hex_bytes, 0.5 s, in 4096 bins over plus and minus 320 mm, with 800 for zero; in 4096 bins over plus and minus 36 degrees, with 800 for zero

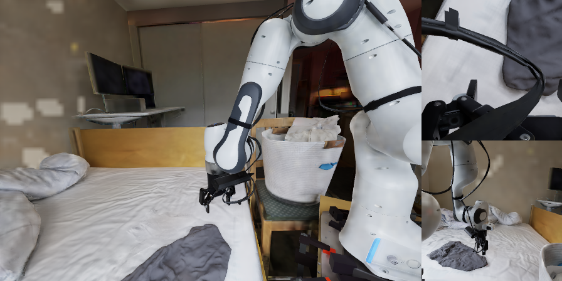R 12 434 601, 0 100 1, -89 1 -45, 89. Camera 558, -1 24 97, 100 4 0

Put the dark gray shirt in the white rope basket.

8017FC9A8800800800001
